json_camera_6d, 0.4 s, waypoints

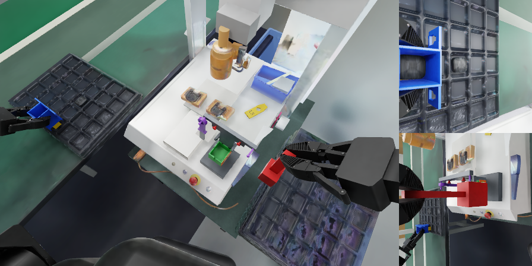R 165 44 375, -53 -6 84, -62 71 -34, 10. L -548 -61 720, 41 -21 89, 82 51 -26, 50. Camera 711, 0 -44 -90
{"right": {"position": [0.165, 0.044, 0.375], "rotation": [0.577, 0.700, 0.420, -0.617, 0.711, -0.337], "gripper": 0.010}, "left": {"position": [-0.548, -0.061, 0.720], "rotation": [0.401, -0.834, -0.378, 0.820, 0.511, -0.258], "gripper": 0.050}}

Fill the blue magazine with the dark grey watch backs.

{"right": {"position": [0.164, 0.044, 0.375], "rotation": [0.572, 0.703, 0.423, -0.620, 0.708, -0.338], "gripper": 0.000}, "left": {"position": [-0.548, -0.071, 0.706], "rotation": [0.402, -0.830, -0.386, 0.820, 0.514, -0.251], "gripper": 0.038}}
